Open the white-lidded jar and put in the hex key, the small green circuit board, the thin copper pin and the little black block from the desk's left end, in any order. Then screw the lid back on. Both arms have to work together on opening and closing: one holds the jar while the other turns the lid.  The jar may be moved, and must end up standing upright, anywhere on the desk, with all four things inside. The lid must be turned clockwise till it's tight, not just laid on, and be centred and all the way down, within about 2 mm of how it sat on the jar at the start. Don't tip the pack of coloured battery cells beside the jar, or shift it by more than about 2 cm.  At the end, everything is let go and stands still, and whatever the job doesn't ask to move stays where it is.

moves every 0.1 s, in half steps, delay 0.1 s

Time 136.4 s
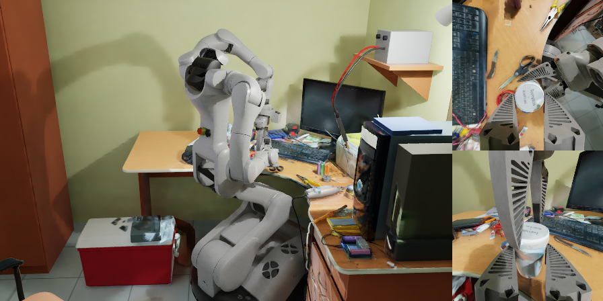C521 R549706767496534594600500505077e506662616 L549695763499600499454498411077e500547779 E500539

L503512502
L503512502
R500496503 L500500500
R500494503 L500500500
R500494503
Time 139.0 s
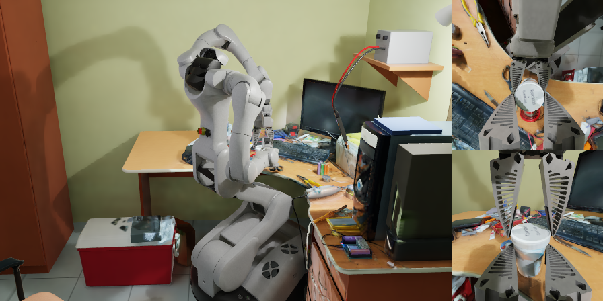C521 R549706767496534594600500504076e506662616 L550694763499600500400499492077e498542776 E500539

hold
hold
L500500500500514500490
L500500500500526500490
L500500500500536500490
L500500500500540500490
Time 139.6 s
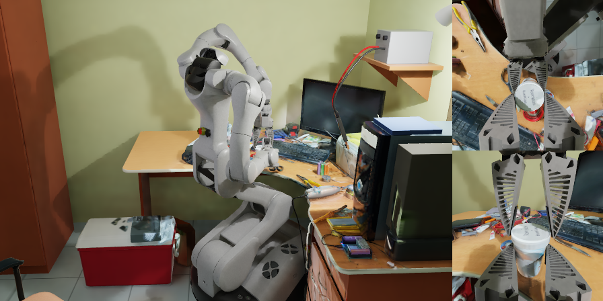C521 R549706768496534594600500504076e506662616 L550694763499600501400499508077e498541775 E500539

L500500500500532500490
L500500500500524500490
L500500500500518503490
L499500502500514503490
L499502502500512500490e498504506
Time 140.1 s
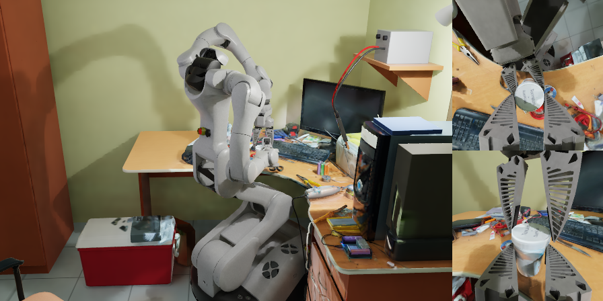C521 R549705768496534594600500504076e506662616 L551694763499600501404499529077e499541775 E500539

L499502502500512500490
L499502502500512500490
L499502502500512500490
L499502502500510500490
L500500500500500500490
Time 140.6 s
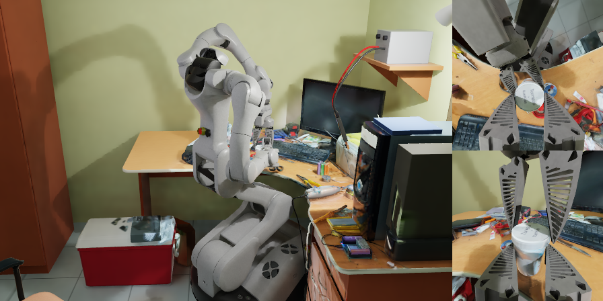C521 R549706768496534594600500504076e506662616 L551694763500600501407499538077e498541775 E500539

L500500500500500500490
hold
hold
L500500500500500500526
R502502501 L500500500500500500526
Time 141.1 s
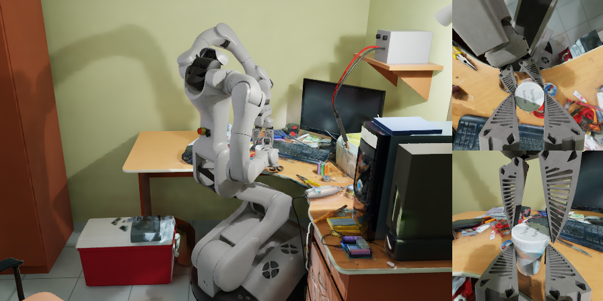C521 R549706768496534594600500504075e506662616 L551694763499600501407499537078e498540775 E500539

R502504501 L500482500500500500523
L500468500
L501464498
R502500501 L501470498
L500476497
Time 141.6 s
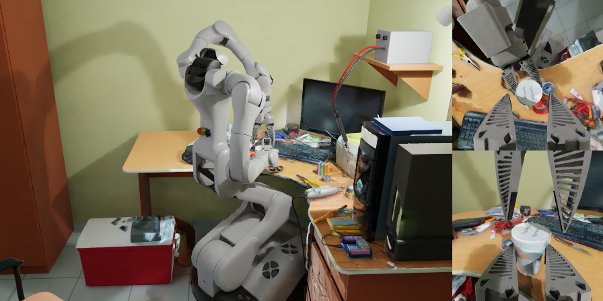C521 R549706767496535594600500504075e506662616 L551688764500600501407499538101e495538774 E500539

L500484497
L501486496
R502502501 L501486496
R502504501 L500486497
R502504501 L498486496
